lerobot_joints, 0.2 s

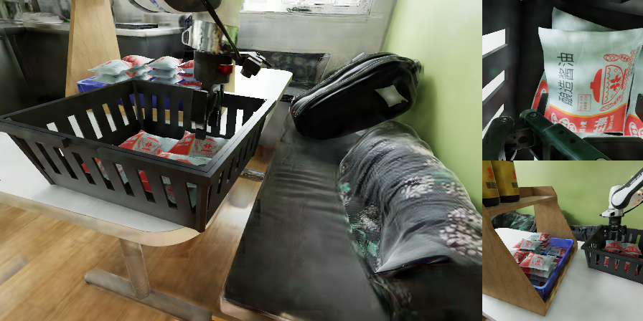R joints -28 34 16 -106 -10 133 -128, 592 -147 88, -11 4 -99, -87 -49 8, 87. Camera 248 -528 323, 67 54 -51, 65 -76 4
{"j1.pos": -28.4, "j2.pos": 33.7, "j3.pos": 15.5, "j4.pos": -106.2, "j5.pos": -9.9, "j6.pos": 133.1, "j7.pos": -127.9, "grip.pos": 99}

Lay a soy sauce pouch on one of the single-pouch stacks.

{"j1.pos": -28.4, "j2.pos": 35.8, "j3.pos": 15.2, "j4.pos": -107.0, "j5.pos": -10.2, "j6.pos": 136.2, "j7.pos": -128.0, "grip.pos": 99}
